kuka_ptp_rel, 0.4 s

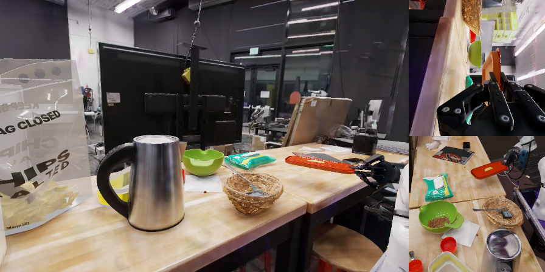R joints 9 -54 -100 -143 22 98 -35, 213 -253 95, 72 69 -1, 1 0 100, 12. Camera -21 618 323, 78 -60 -17, -61 -79 4

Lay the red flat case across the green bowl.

PTP_REL {A1 0.08, A2 -0.05, A3 0.00, A4 0.01, A5 -0.02, A6 0.05, A7 -0.07}
GRIP(0.2)
